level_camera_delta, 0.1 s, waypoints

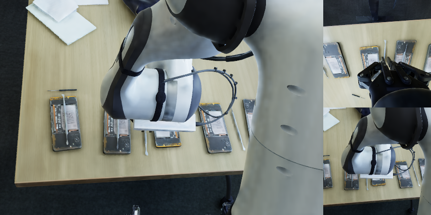R 118 821 486, 0 100 0, -100 0 -7, 16. Camera 850, 16 82 55, 98 -19 0

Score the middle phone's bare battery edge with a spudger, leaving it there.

R499509499500499500500
